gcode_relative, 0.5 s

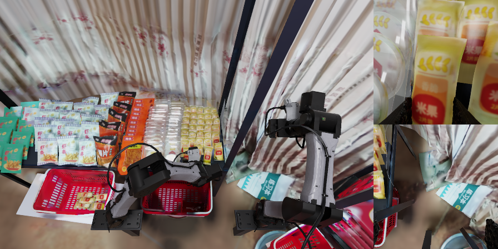R 273 -349 752, 46 1 -89, 1 -100 -1, 94. L 273 8 477, 78 26 -57, 22 -96 -15, 35. Camera -154 32 1415, 56 -2 -83, 0 -100 2

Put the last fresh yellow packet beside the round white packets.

T1 G91 G1 X0.0 Y0.0 Z0.0 A0.0 B0.0 C0.0 S94.0
T2 G91 G1 X0.2 Y-0.4 Z-1.7 A0.1 B-0.1 C0.2 S47.2
